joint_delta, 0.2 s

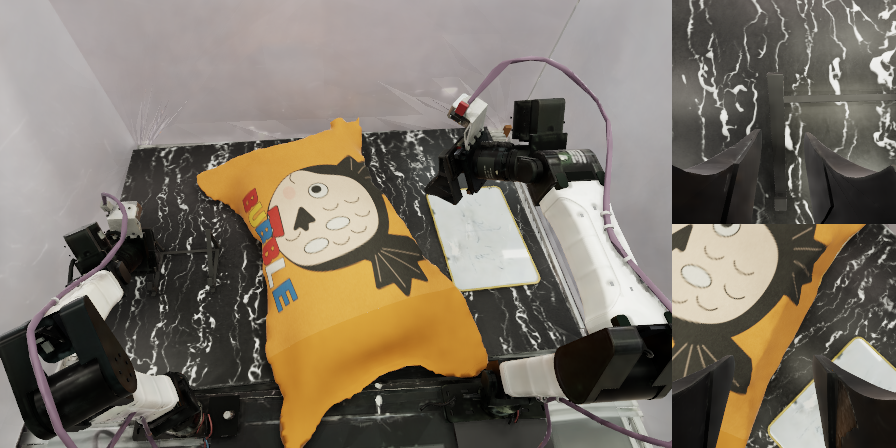R joints 0 81 84 -45 -40 -28, 359 -203 290, 57 64 -51, 75 -66 -1, 66. L joints 28 84 38 4 21 18, 341 427 69, 79 1 -62, 1 -100 0, 33. Camera -102 18 841, 55 -3 -84, -5 -100 0

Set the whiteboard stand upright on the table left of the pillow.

R500500500500500500501 L515460508414504519507
